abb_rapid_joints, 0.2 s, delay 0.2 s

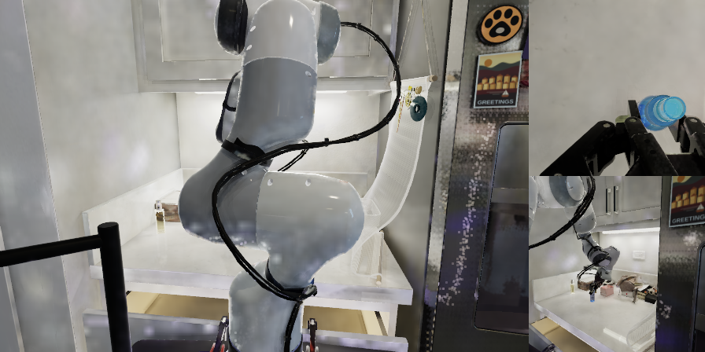R joints -15 18 20 -123 34 135 65, 559 139 68, -2 50 -87, 100 4 0, 31. Camera -408 3 414, 98 0 -21, 0 -100 0
MoveAbsJ [-15.0,18.3,20.3,-122.5,34.1,135.3,65.1], vmax, fine, tool0;
g_MoveTo 30.5;

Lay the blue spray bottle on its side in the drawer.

MoveAbsJ [-15.1,16.4,20.2,-122.7,33.7,133.7,65.9], vmax, fine, tool0;
g_MoveTo 0.1;
